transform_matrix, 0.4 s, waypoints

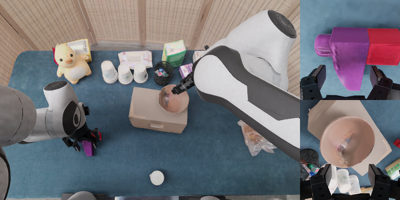R 421 -99 289, 4 40 -92, -69 68 26, 52. L 242 266 31, -46 -10 -89, 22 -97 -1, 61. Camera 150 0 848, 36 0 -93, 4 -100 1
right matrix: -0.725 -0.688 0.043 0.421 -0.618 0.677 0.400 -0.099 -0.304 0.263 -0.916 0.289; gripper: 0.052
left matrix: 0.861 0.225 -0.455 0.242 0.204 -0.974 -0.096 0.266 -0.465 -0.010 -0.885 0.031; gripper: 0.061

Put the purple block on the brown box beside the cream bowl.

right matrix: -0.244 -0.970 0.009 0.432 -0.824 0.212 0.526 -0.056 -0.512 0.120 -0.851 0.310; gripper: 0.055
left matrix: 0.870 0.203 -0.449 0.246 0.183 -0.979 -0.088 0.262 -0.458 -0.006 -0.889 0.024; gripper: 0.010
